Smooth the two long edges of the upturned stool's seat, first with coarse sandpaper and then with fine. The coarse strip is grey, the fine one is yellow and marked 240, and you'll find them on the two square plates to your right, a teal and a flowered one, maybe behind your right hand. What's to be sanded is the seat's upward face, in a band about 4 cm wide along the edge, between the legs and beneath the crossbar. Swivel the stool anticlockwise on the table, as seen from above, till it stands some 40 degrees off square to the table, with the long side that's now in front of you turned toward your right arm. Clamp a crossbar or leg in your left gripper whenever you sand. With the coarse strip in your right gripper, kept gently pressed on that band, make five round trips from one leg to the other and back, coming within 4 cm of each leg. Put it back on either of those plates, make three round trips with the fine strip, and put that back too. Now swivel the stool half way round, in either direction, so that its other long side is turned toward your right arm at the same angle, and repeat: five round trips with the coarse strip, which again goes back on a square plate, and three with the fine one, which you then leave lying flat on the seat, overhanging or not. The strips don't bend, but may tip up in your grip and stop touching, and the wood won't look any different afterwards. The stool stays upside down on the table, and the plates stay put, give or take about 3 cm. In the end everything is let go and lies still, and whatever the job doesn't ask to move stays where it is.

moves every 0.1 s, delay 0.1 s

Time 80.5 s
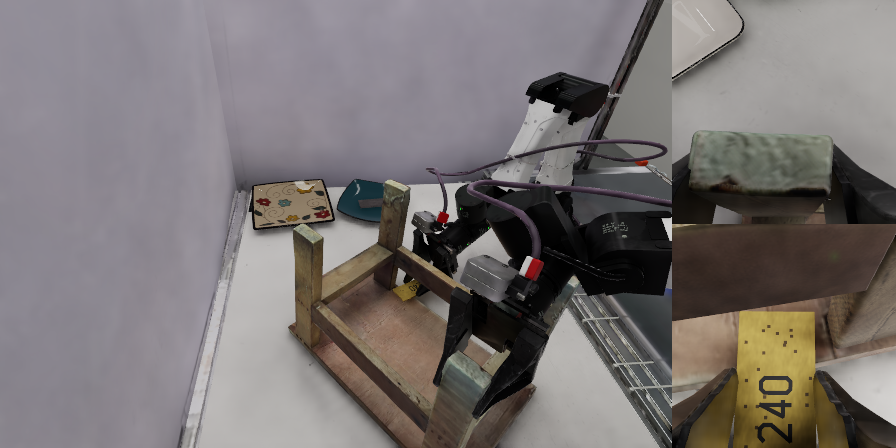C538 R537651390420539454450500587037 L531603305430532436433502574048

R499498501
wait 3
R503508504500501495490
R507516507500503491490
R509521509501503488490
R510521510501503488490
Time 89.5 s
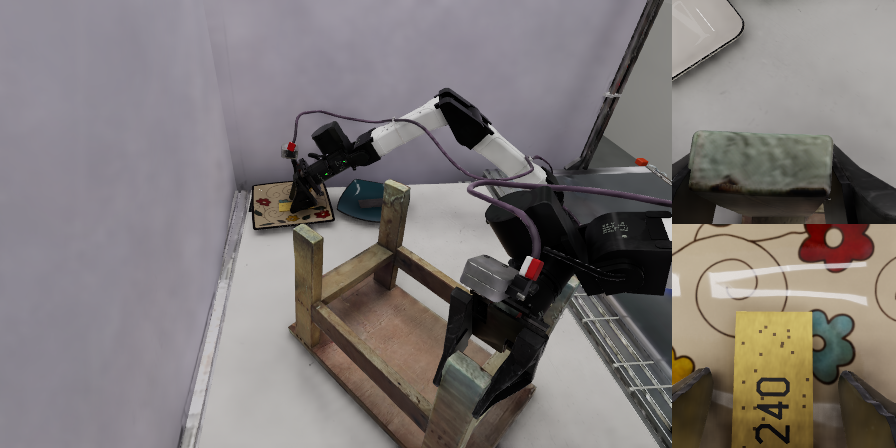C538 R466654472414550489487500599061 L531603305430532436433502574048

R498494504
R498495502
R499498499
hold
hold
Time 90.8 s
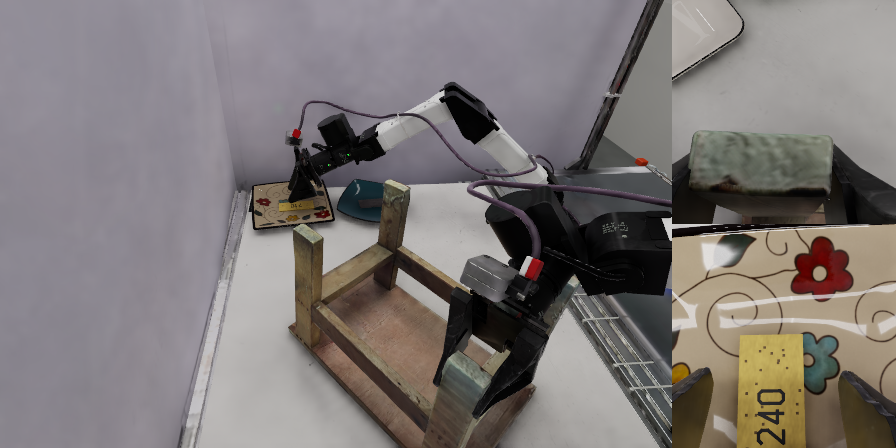C538 R466646473410541488488503599061 L531603305430532436433502574048

R558433453500471514505
R573454447501468509508
R579466445501467506505
R581472447502468505507
R582473448502468505505
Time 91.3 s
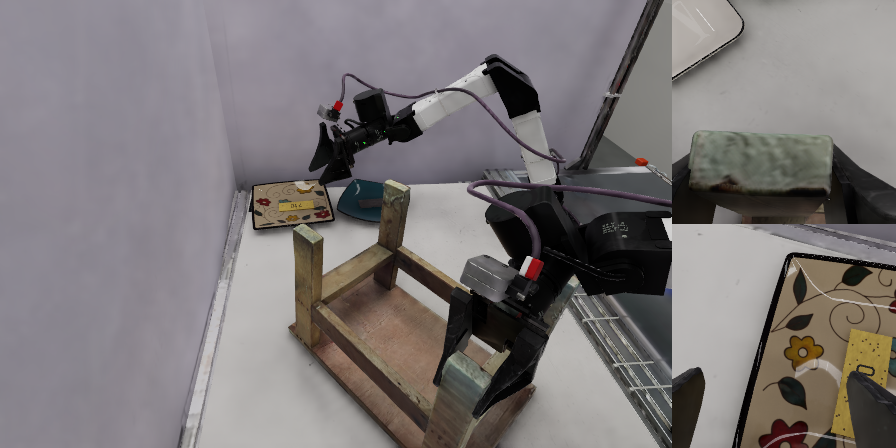C538 R485624459411527464463502593069 L531603305430532436433502574048

R583474448502468505507
R585478448502468504505
R587484447501468501507
R589490447501469499505
R583494444500469497506
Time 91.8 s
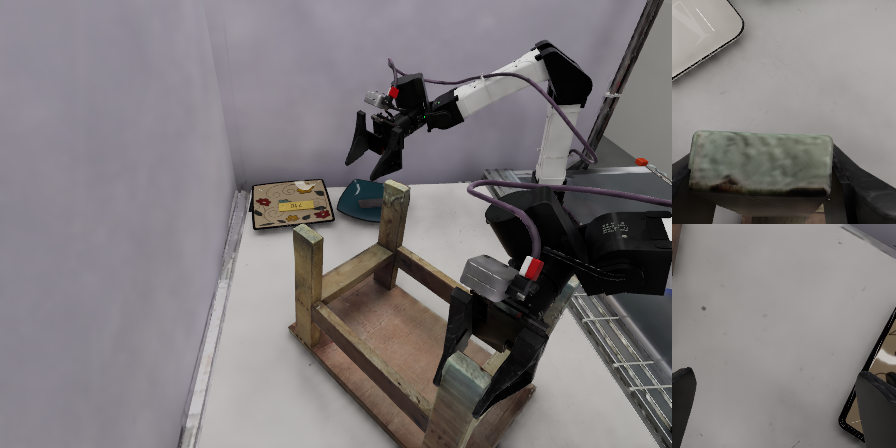C538 R514610442426521436433494574079 L531603305430532436433502574048

R577498440499468495500
R551502434498467493500
R531508432497467491500
R510510439497471490500
R499507447497474492500
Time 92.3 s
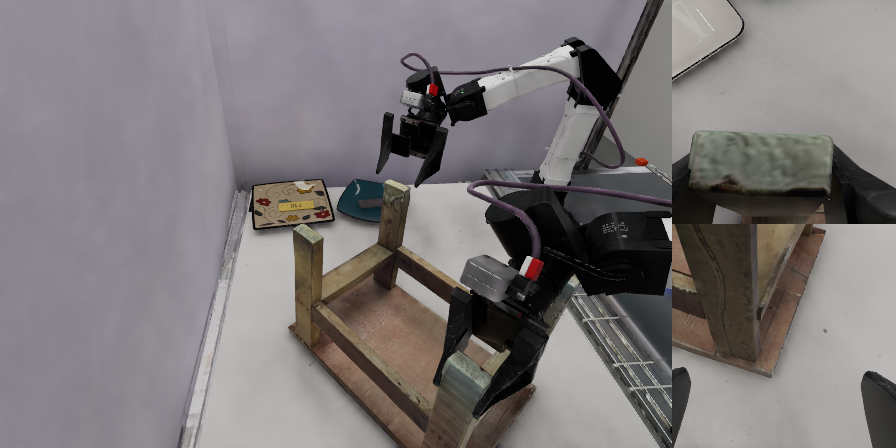C538 R529604421452521415413492548083 L531603305430532436433502574048

R500507463497482492500
R504507473498487492500
R511506483498491492500
R513504488498493494500
R514504491498494494500
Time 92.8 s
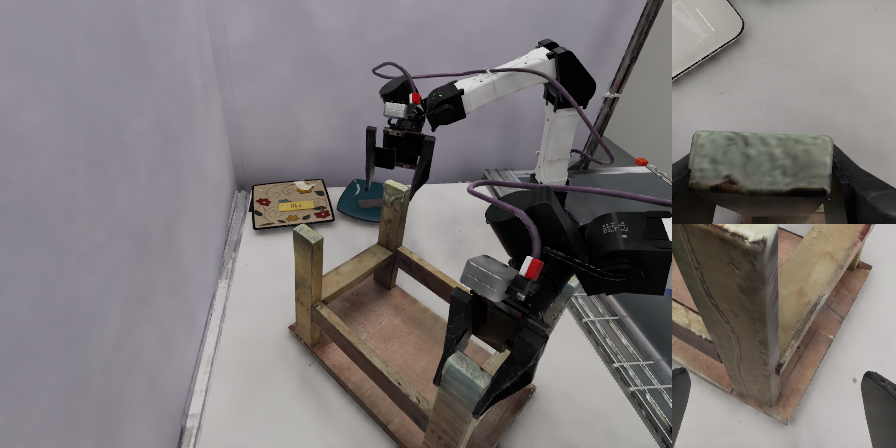C538 R524605411465522409406496535083 L531603305430532436433502574048

R515505492498494495500
R515505492498494495500
R514505492498494495500
R513505493499495495500
R510504495499496496500
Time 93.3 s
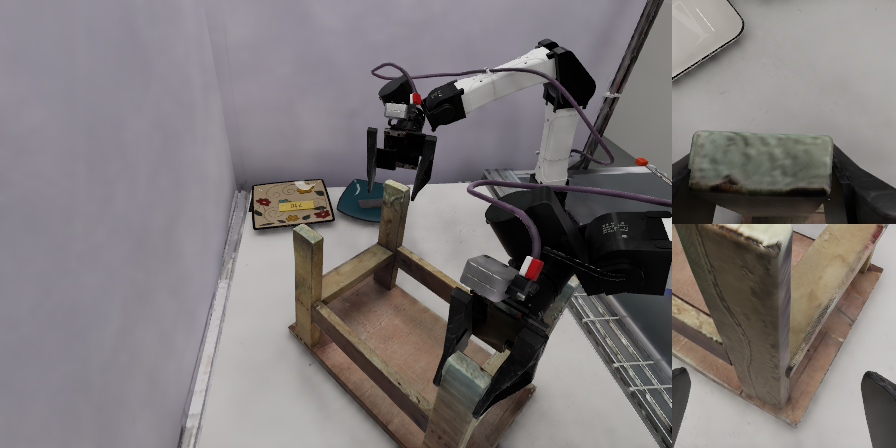C538 R526606410469522408405498532083 L531603305430532436433502574048

R506503497500498498500
R502502499
hold
hold
hold
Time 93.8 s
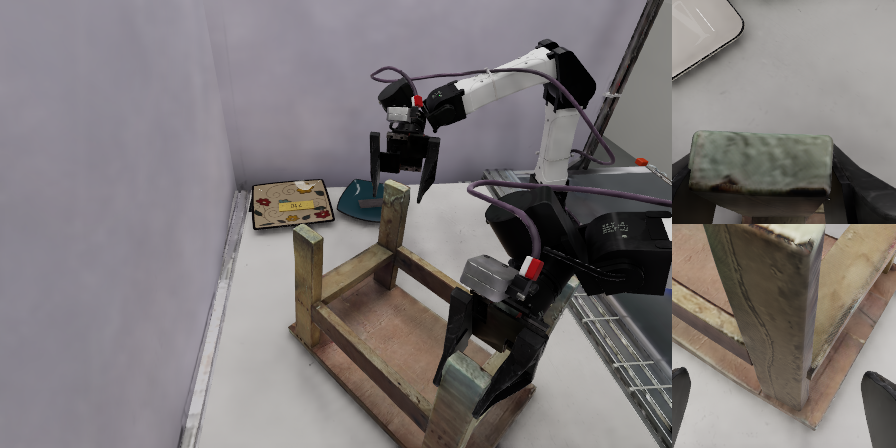C538 R528606408472522407404501529083 L531603305430532436433502574048

R497500494
R496500488
R491501471
R485501458
R485502455500504500500 L500500500500500500514
R486500458500505501500 L500499500500500500513
R488494474500507502500 L494499500500502500512
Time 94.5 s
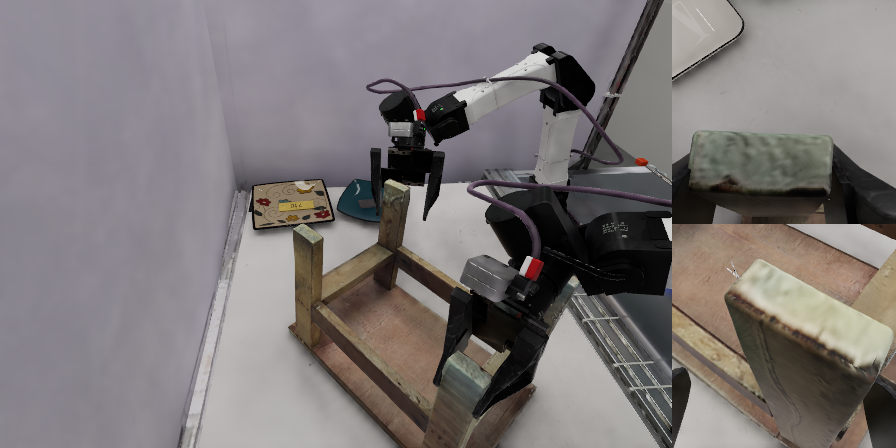C538 R529608394478523405403503523083 L531603305430531435433503574053

R491493486500507503500 L486501503503505502500
R493494495500508502500 L482506508504507501500
R495494501499508502500 L481509510505509501500
R503495506499510502495 L477512516506512500500
R511494509500511502495 L472514521506514499500
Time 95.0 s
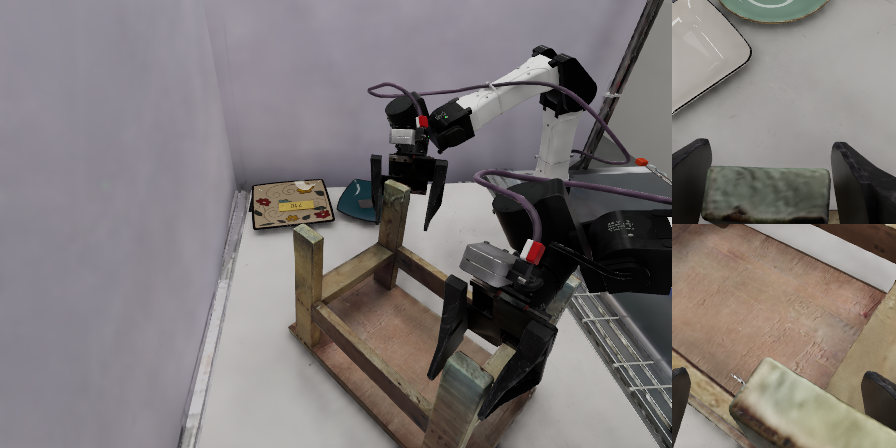C538 R528608388475523406404502526083 L529598304429527435434505575060

R525491511500513502494 L466516526506517498500
R537490511499513500500 L461519530506519498500
R544492508499513499495 L456522537507521498500
R546492506498512498496 L455524543508523498500
R543494503498512498490 L454524548509525498500
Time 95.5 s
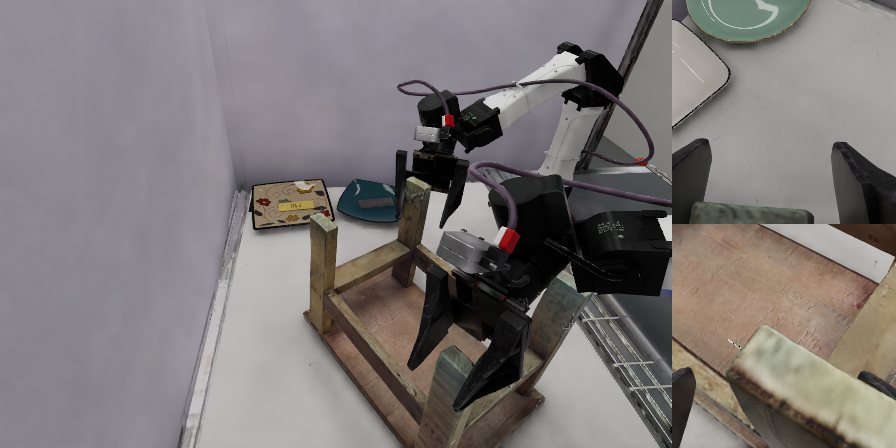C538 R538608392462524411408499539077 L522596305423526441441509580060

R542497502498512498495 L455524553510527499500
R541498500498512498494 L456524559511529499500
R541500498498512497500 L457524562511531499500
R539500496498512497494 L459524567512532499500
R537502496498513496495 L461524571512533499500
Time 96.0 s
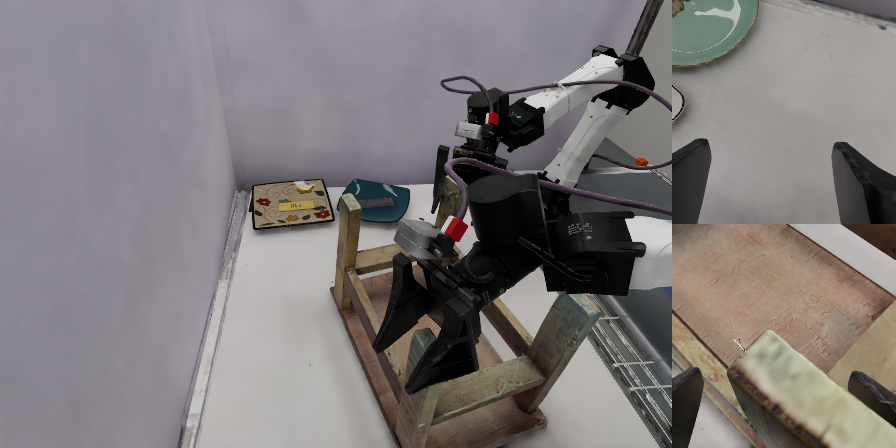C538 R552608394451525416414498550070 L513597311417527452453512588061

R535503495498513496492 L465524575512534498500
R533504495498514496494 L468523577512534498500
R530505494498515496491 L472524581512534498500
R528506494497516496494 L475525585511535497500
R525505493497516497492 L479526589511536496500
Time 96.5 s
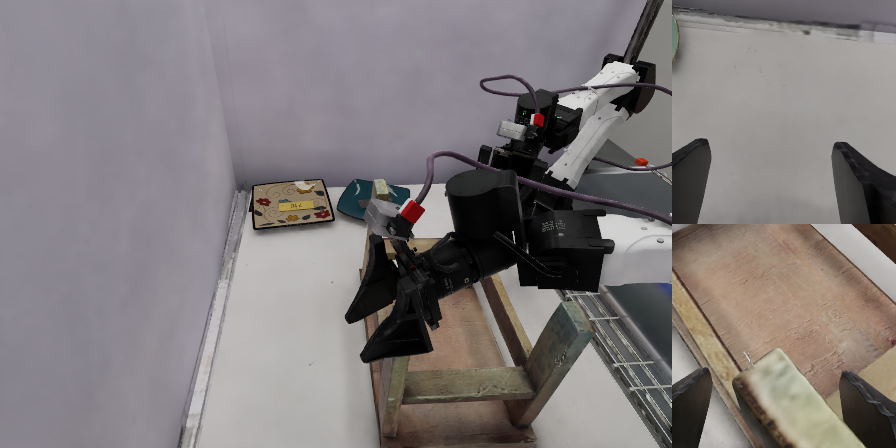C538 R567606390442524422419496559062 L503597322408528472474511596061

R523504493497516497494 L482528593511537495500
R520503491496516497491 L487529595511538495500
R519503490496516498494 L491530594510538494500
R517503487495515498491 L496530595510538493500
R516502485495515498494 L500531596510538493500
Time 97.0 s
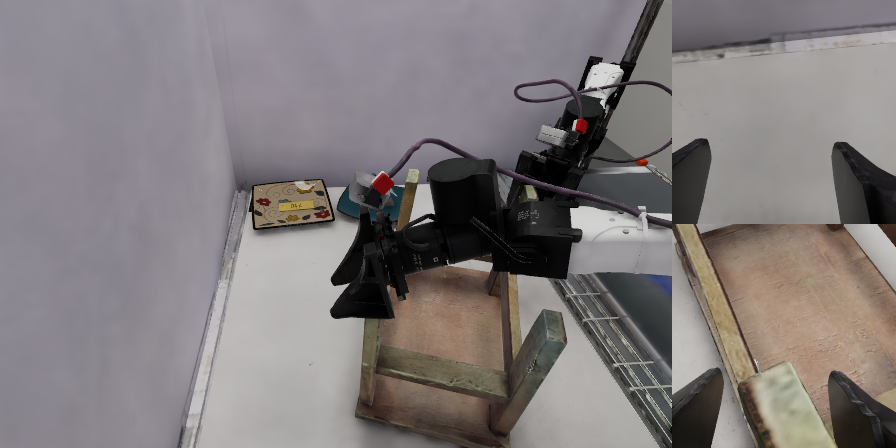C538 R580605383433522429426496567050 L496597340404528498502511599061

R514501484494514498490 L505533596510538492500
R513499481494513498493 L509534594509538491500
R511496478493513498493 L514534596509538490500
R511493475493512498500 L518535598508539489500
R508492474492511499500 L524537598508538488500
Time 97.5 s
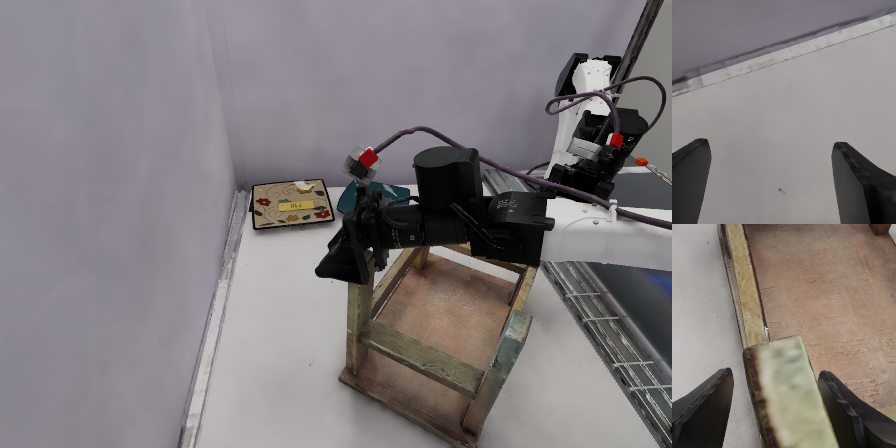C538 R587607376428523435432495573041 L493597357406527521525510596061

R506491474492511499500 L530538598507538487500
R503489474492511499504 L536540598507538486500
R501489474492511499500 L541540600506539485500
R499489474492511500506 L547541600506539484500
R496491476493512500500 L552542601505540483500
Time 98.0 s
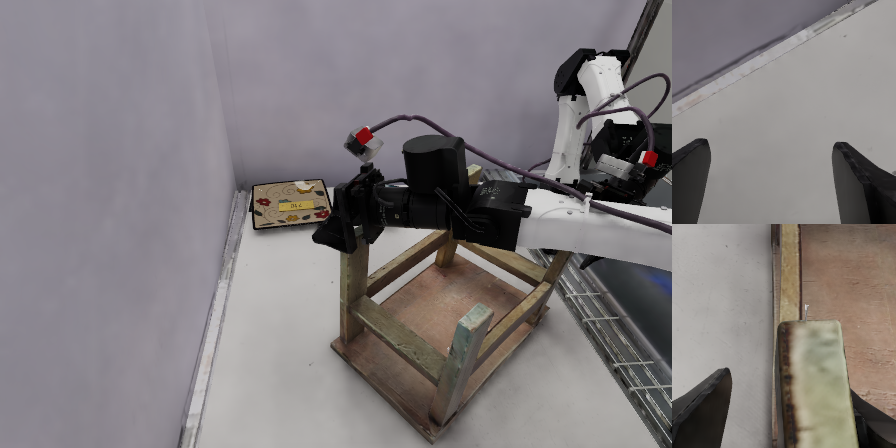C538 R593608366424525440437495578043 L493596374413526543547512588061

R493492479493511500500 L554541596505538483500
R493491479493510500500 L555541591505535483500
R497488482492506500500 L548539573505528484500
R497487485492505499500 L541538560505522484500
R497488490492504499528 L536537548505519484524
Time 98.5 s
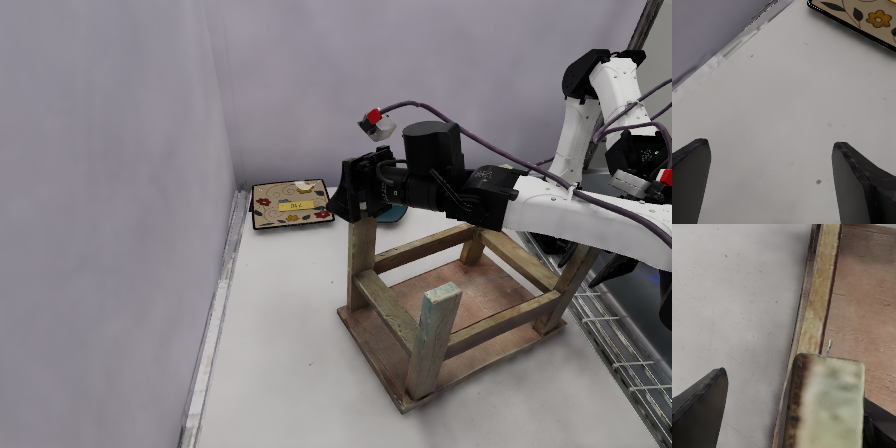C538 R592609357419525447443492582047 L501597395426526562567512574061

R496488494492504499528 L532537543505517484524
R496489496493504500522 L530537539504516484518
R495490498493504500500 L523536531504513485500
R494490498493505500500 L522536530504513485500
R494490498493505500500 L522536530504513485500
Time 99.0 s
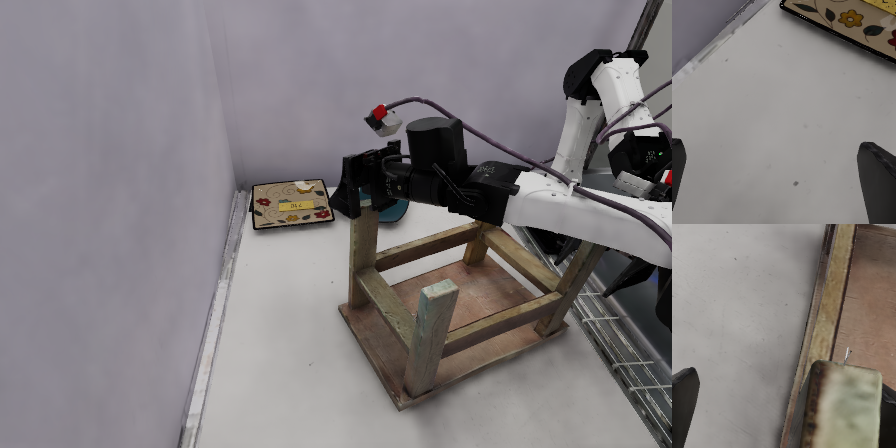C538 R593609356420525446443494582074 L504597400430527566570511570085

R494490499494504500500 L522535529504513485500
R494490499494504501500 L522533526503512486500
R495491501496503501500 L522531523502511487500
R497494502497503501500 L520528520501510489500
R497497503 L519522517501509491500
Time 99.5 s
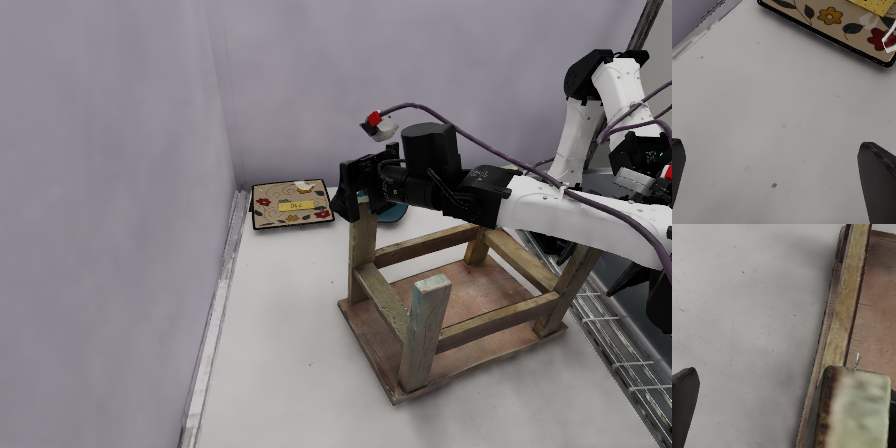C538 R593607354419523446444499583074 L505601403433528569573505569085

R498499503 L516518513500508493500
R499501502 L515514510500507494500
R500501502 L513513508500506495500
L513512507500506495500
L511510506499505496500
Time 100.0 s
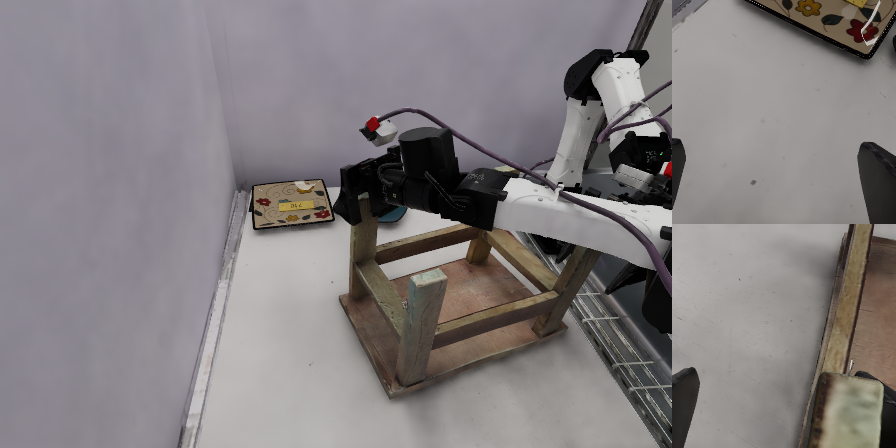C538 R592606355418522447446499584074 L507604405437530572575501566085

L508503504500503498500
L505499502
L505499502
L505498502
L504498502
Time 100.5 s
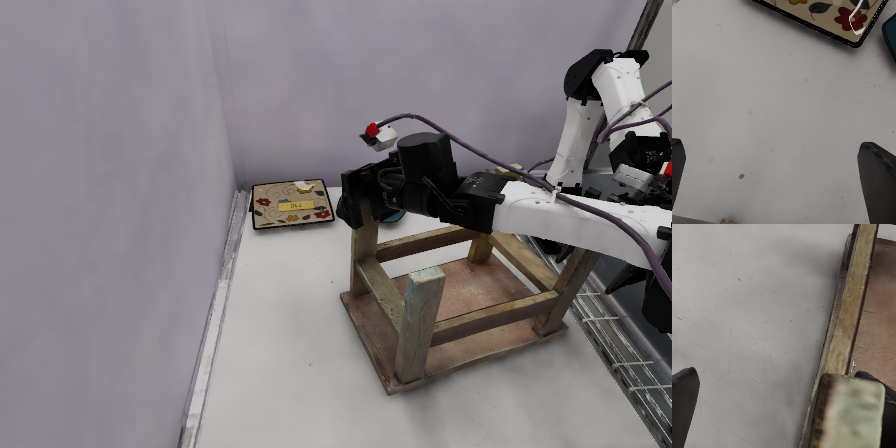C538 R592606355418522447446499584074 L508607406439532573577500564085

L504498502
L504498502
L504498502
L504498502
L505498502
L504498501
L502497500
L501496499
L501496499
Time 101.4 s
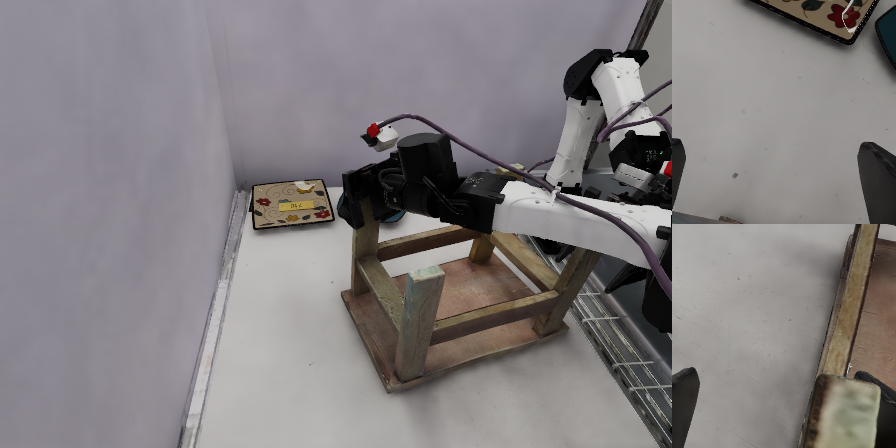C538 R592606355418522447446499584074 L509607407441532574578499563085

L501496499
R504492500501497497500 L500486490500494500500
R508482501500495494500 L498477480501489501500
R514456507502493490500 L501456465502482502500
R517432512503492487500 L504432451503477504500
R512428525506493488500 L505410446505476508500
R506442539511495490500 L504393445506477513500
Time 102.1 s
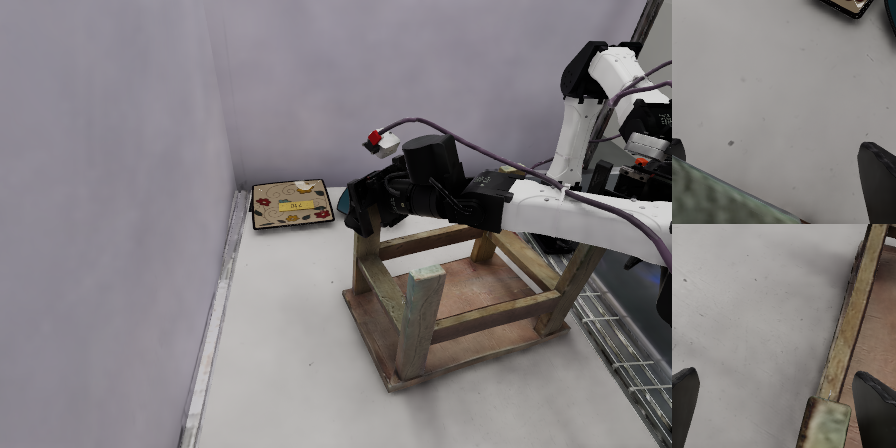C538 R595590356422526443442504581074 L512609403438539568572495569085

R494476555516498492500 L500396452507481516500
R486497563518501494500 L494409457507484516500
R480507567515502496500 L485431462505486515500
R478505567511502497500 L476448461503485514500
R478502564507501498500 L472454462503485514500
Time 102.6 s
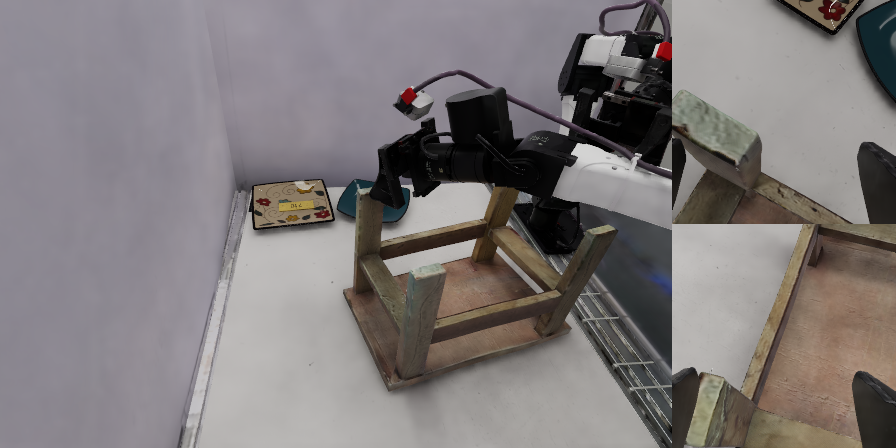C538 R590575377422536448445502584074 L521591399435537567569493572085

R478507560507499498500 L471451462503485515500
R477512553507497498500 L470450463504485515500
R475514548507496498500 L470450463503485516500
R469517545505497498500 L473451467504486515500
R464518544503497499500 L476453471504488515500
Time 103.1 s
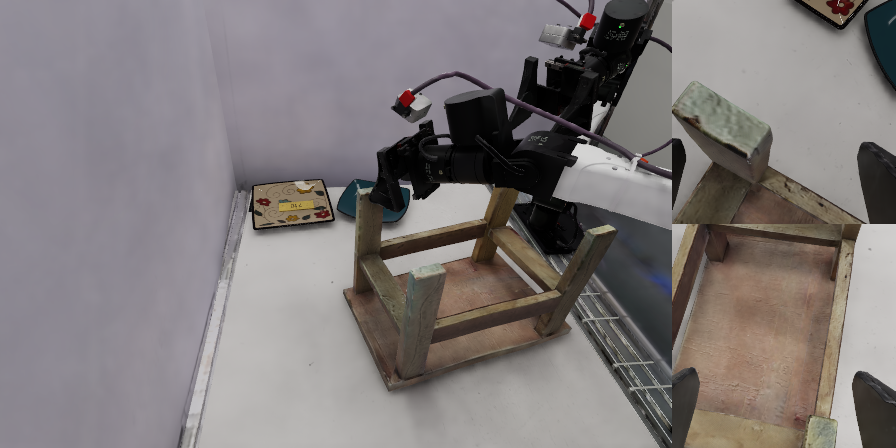C538 R578573407417537459456501590074 L520591397433537564567494574085

R456523544502500500500 L489459472503485513500
R448523543500502503500 L503472476502483510500
R445525542498502505500 L529489474501480506500
R443526543498503508500 L548506471500478503500
R445534541498502508500 L565514474500478502500
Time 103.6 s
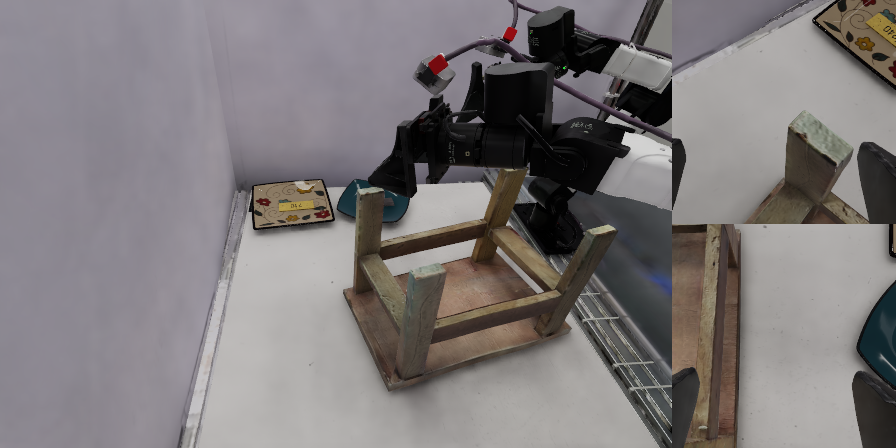C538 R561584433412541476475501597074 L519575383416523550552500586085

R449540540499501509500 L570510475501477503500
R456546537500499511495 L569506472503476504500
R461549538501498512495 L568508469503475503500
R465553537501498513493 L568514468502474502500
R465551538502498514500 L569518468502474501500
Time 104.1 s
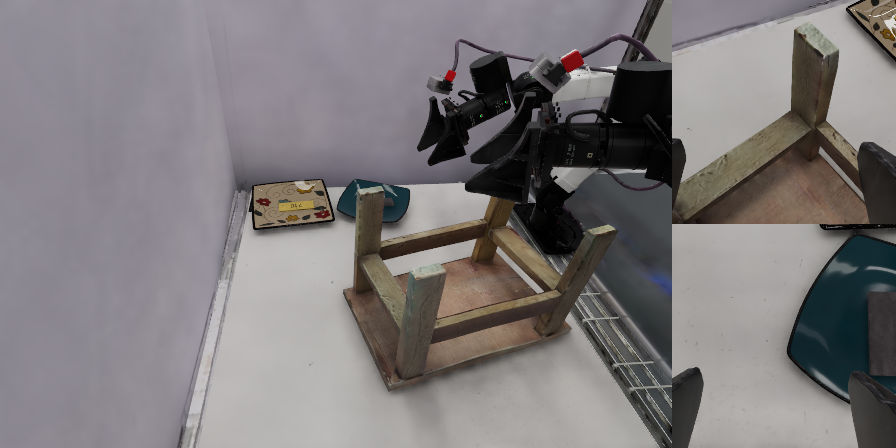C538 R548609453411543486487504599070 L550569373406514532532501595085

R466549538503499515494 L569524472501477500500
R467547539503499515500 L569529475500480499500
R470536534504499515495 L565539483498486498500
R473525530505499515500 L561548489496491497500
R477509520506498515500 L550555495492496496500
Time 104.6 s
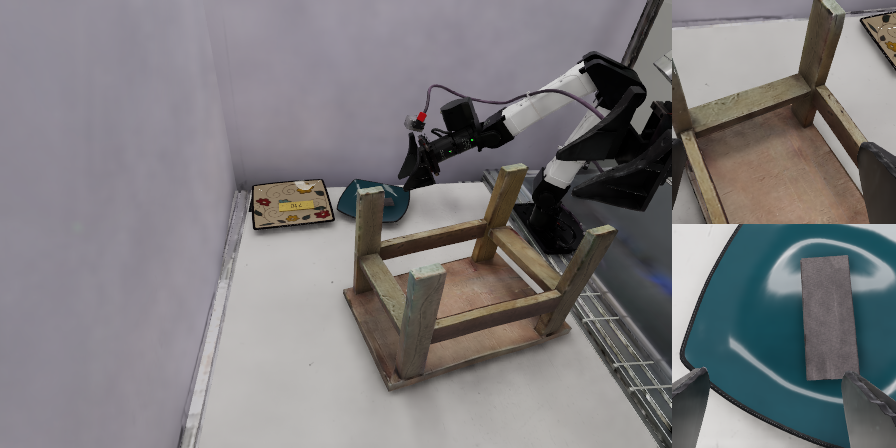C538 R540637470410542492494507600063 L580567366402506518517490598085

R482500514506497514500 L541555499489499496500
R488493507505497511500 L529550502485500497500
R492492502504496509500 L521545503482502498500
R496494498503496507500 L512539503483501498500
R497497497503496505500 L506535502484500499500
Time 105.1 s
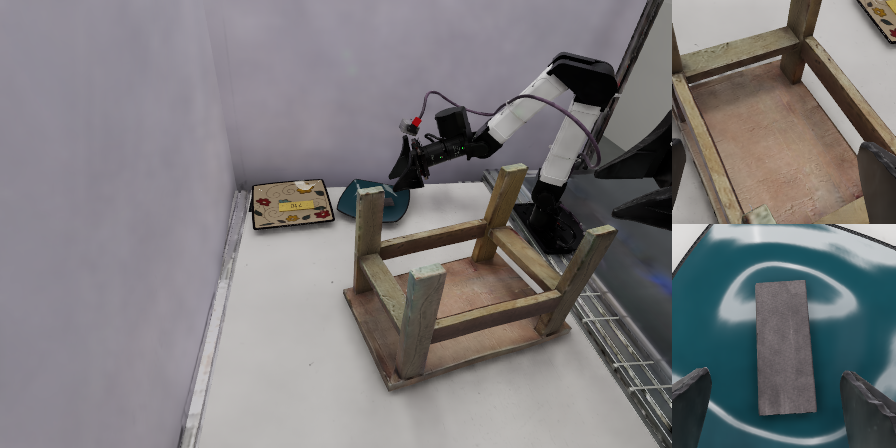C538 R535639476406534495495503600063 L594574365403508521520489597085

R499500496502496503500 L503532502486499499500
R499501496502497502500 L503530502486499499500
R500502496501497502500 L503530502486499499500
R500501497 L503529502486499499500
L502527503488499500500
